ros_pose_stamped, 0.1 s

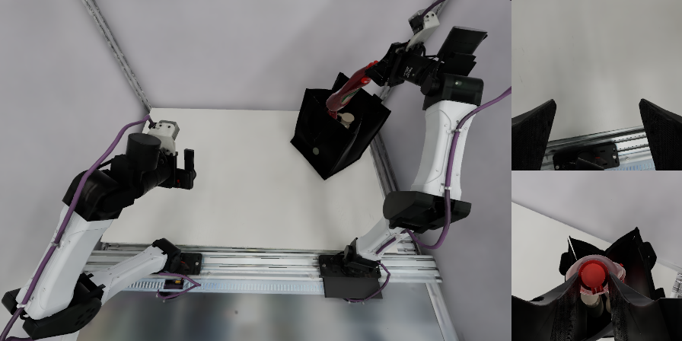R 455 -309 462, 86 47 -22, 47 -88 -7, 30. L 199 235 323, 76 -13 -63, -18 -98 -1, 86. Camera -119 11 855, 51 1 -86, 2 -100 0
right_pose: {position: {x: 0.4547, y: -0.3090, z: 0.4618}, orientation: {x: -0.764, y: -0.166, z: -0.598, w: 0.176}}
right_gripper: {position: 0.0295}
left_pose: {position: {x: 0.1991, y: 0.2348, z: 0.3226}, orientation: {x: 0.900, y: -0.082, z: 0.427, w: 0.035}}
left_gripper: {position: 0.0864}

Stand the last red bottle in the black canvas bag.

right_pose: {position: {x: 0.4714, y: -0.2937, z: 0.4460}, orientation: {x: -0.733, y: -0.213, z: -0.617, w: 0.192}}
right_gripper: {position: 0.0000}
left_pose: {position: {x: 0.1992, y: 0.2349, z: 0.3226}, orientation: {x: 0.900, y: -0.082, z: 0.427, w: 0.034}}
